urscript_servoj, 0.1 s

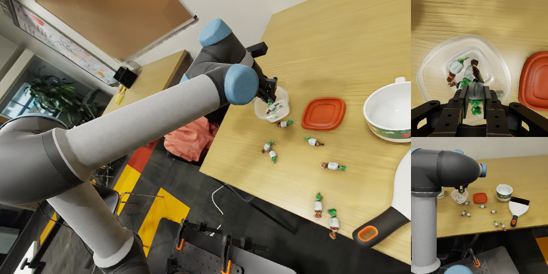R joints -208 -55 88 -123 -90 -19, 656 -195 103, 0 0 -100, -15 -99 0, 16. Camera 241 -516 585, 36 71 -60, 27 -70 -67
servoj([-3.6277, -0.9666, 1.5429, -2.1544, -1.5724, -0.3403])
rq_move(206)

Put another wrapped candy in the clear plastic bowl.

servoj([-3.6254, -0.9426, 1.5512, -2.1790, -1.5730, -0.3385])
rq_move(254)
